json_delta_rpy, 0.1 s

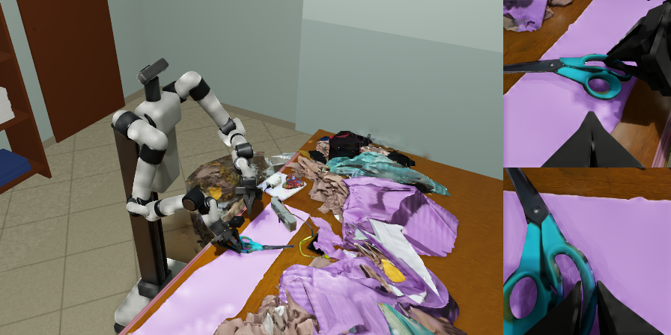R 470 -337 29, 73 -8 -67, -11 -99 1, 13. L 463 -211 95, 28 -78 -55, -94 -34 1, 0. Camera 911 -1460 1207, -27 78 -56, 94 33 0

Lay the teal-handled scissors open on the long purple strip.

{"right": {"position": {"x": 0.3, "y": -0.8, "z": -1.8}, "grip": 0.00}}
